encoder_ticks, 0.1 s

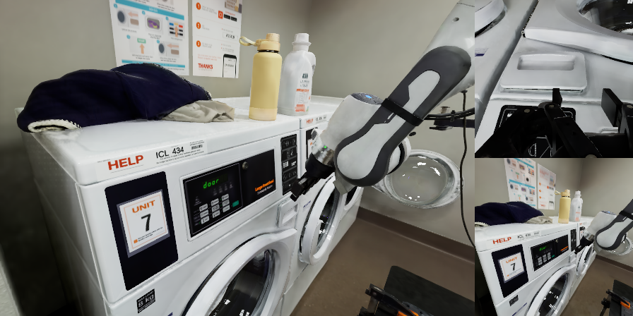R joints -14 -3 -10 -158 -15 181 -6, 465 -178 -201, 41 -16 -90, 11 99 -12, 44. Camera 207 445 136, 60 -73 -34, -76 -65 6
1891,2008,1930,252,1880,4111,1981,44

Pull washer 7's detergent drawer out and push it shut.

1884,2036,1936,248,1854,4140,1989,44
